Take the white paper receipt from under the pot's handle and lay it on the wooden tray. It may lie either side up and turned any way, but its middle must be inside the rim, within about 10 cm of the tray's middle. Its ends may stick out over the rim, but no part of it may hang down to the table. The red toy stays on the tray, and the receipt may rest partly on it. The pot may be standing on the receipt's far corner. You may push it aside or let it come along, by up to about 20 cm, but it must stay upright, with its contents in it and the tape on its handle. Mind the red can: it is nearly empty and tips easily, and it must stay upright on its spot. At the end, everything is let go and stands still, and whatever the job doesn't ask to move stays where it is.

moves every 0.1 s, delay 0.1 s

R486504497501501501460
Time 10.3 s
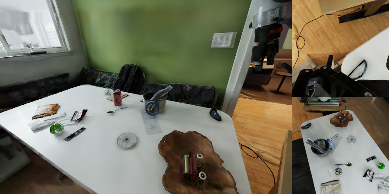C525 R632531380523597490412516456087e657429280

R471507495503501502460
R458511492504502503460
R450513490505503504469
R451513490505503504479
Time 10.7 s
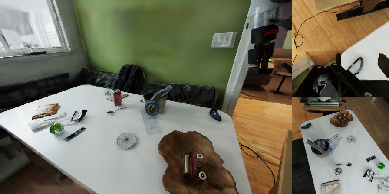C525 R623533379521598493411516457055e657429280

R452512490505504504489
R452512490505504504500
R451512490505504504500
R464510493503503503500
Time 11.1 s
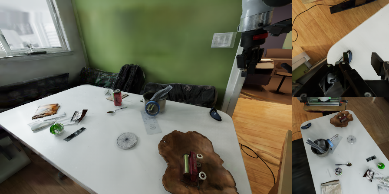C525 R609537377517598498410515459043e655428281

R463510493503503503500
R461511493503504504500
R454512491504504504500
R464510492503504503500
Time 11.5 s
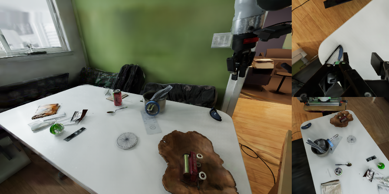C525 R599539375514599502409514462043e653428283

R463510491503503503500
R460510492503504504500
R454511491504504504500
R464509493503503503500
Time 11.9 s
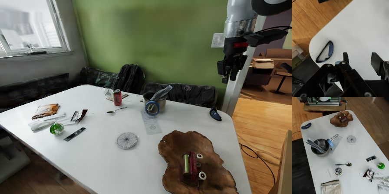C525 R589542373512599505408513464043e651428285

R462509493503503503500
R458509494503504504500
R452510493503504504500
R461507494502503503500
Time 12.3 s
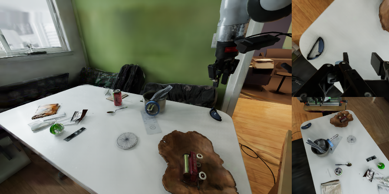C525 R579545371509599509407512466043e648428287

R459508494502503503500
R457509495503504503500
R452510494504504503500
R462508496503503502500
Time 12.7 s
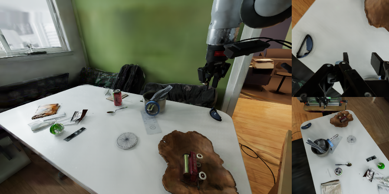C525 R566548368505599513405509469043e643428291

R461509496503502502500
R459509498504503502500
R453510497505503503500
R462508497504502502500
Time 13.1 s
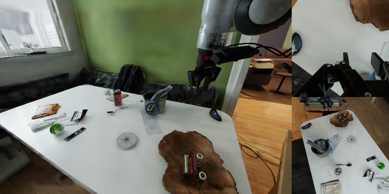C525 R557550367503599516405508471043e639428295

R460510496503502502500
R458510497504503502500
R452511496504503503500
R461509497503503502500
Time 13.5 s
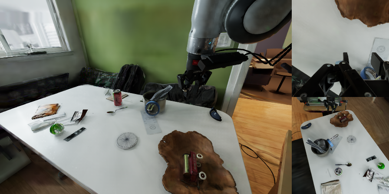C525 R545553365501598520404506473043e633430300

R460510496503503502500
R457510497504503503500
R451511496505503503500
R461509496503502502500
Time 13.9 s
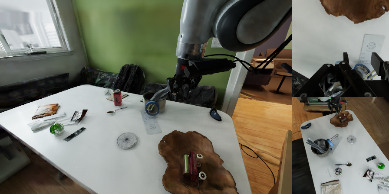C525 R534556363499597524403505475043e627432305

R459510495503502502500
R456511496504503503500
R451511496505503503500
R460510496503503503500
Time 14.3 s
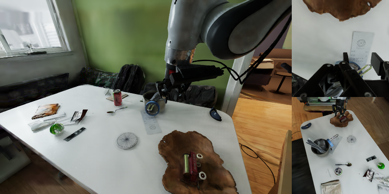C525 R523558361497596528403503477043e621435310

R460515498503503502500
R460520502503503502500
R457524503504503502500
R462534508503503502500
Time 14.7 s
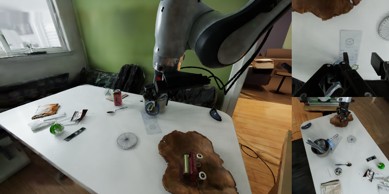C525 R512562359494595531402501478043e614439314

R469541513503502501500
R475543516502502501500
R481541517
R485534516
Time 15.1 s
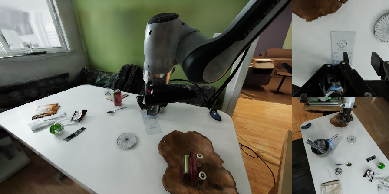C525 R507572361494595532402501480043e606445319

R488527514
R490521512
R492514509
R493512508
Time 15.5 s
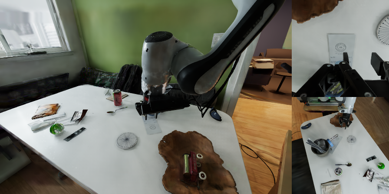C525 R505581364494595532402500480043e602450323

R493510507
R494510507
R494510507
R494511507
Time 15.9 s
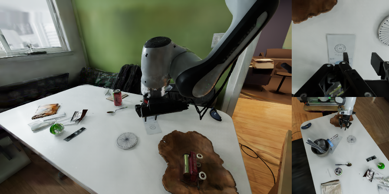C525 R505584365494595532402500480043e600452324

R494510507
R494507506
R495504505
R495502504
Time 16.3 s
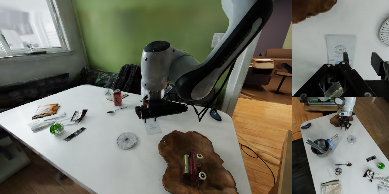C525 R504586366494595532402500480043e599454325

R495501503
R496501503
R497501502
hold
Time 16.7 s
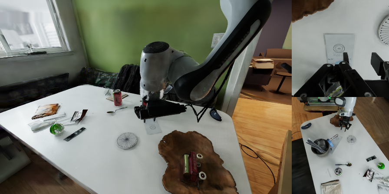C525 R503586367494594533402500481043e598454325

hold
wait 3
R500511506
R500521512
R498534519
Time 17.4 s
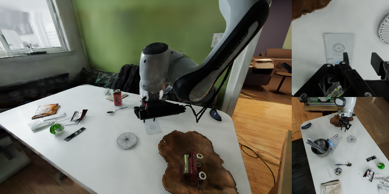C525 R503587368494594533402500481043e597456325

R497542523
R495536519
R494534517
R493529514
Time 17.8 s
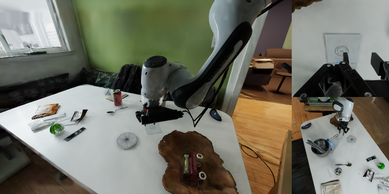C525 R504599374494594533402501481043e593463329

R493525513
R494523510
R494520508
R495517505
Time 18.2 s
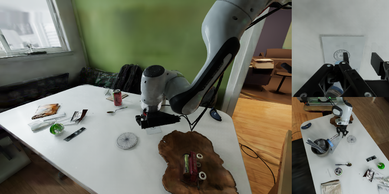C525 R503606378494594533402501481043e591468332

R496514504
R497510503
R497509503
R497509502
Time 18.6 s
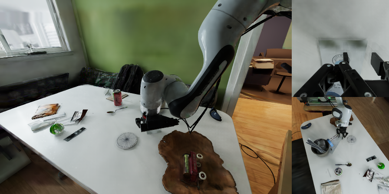C525 R502610378494594533402501480043e589471333

R498509502
R498509502
R498506502
R498505501
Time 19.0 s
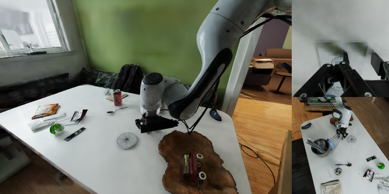C525 R502612379494594533402501480043e588473333

R499505501
R499505501
R499505501
R499505501
R499505501
R499505501
R499505501500500500460
R500505501500500500460
R500505500500500500460
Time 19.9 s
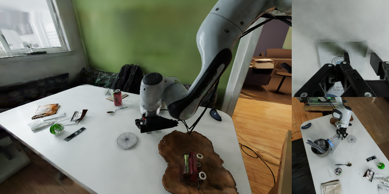C525 R502611379494594534402500481036e588473333

R500507498500500500469
R503508498499500499480
R507508499499501498489
R508507499499501498492
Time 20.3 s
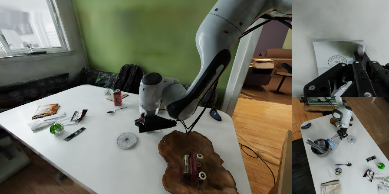C525 R500611379492594534402499480008e588473332

R508507499499501498492
R508507499499501498492
R508507499
R508507499
R508507499
R508507499
R508507499
R508507499
R505498496
R503490493
R499478486
R496467480
R495459469
R495454461
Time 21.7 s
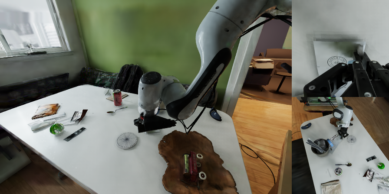C525 R498609378492593535402499480008e588472331

R497453451498500498492
R500455445497500498492
R504451446497498498492
R507446451497497498492
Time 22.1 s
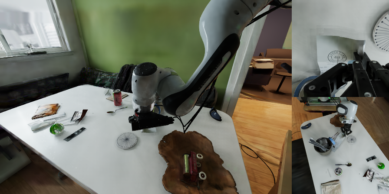C525 R493598368491593535402499479008e589466326

R509439459496495497492
R511434465496493497492
R512431468496491496492
R514430470496490496492
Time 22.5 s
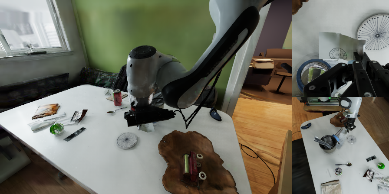C525 R491584360489594533403498474008e594458322

R515430472496489496492
R515431473496489496492
R516438476496490497492
R519446479497491496492
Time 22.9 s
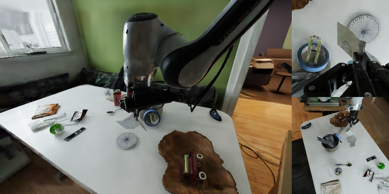C525 R488566354486595529406497466008e600450319

R521464485498494496492
R521478489498496496492
R521488492498497496492
R520493493498498496492
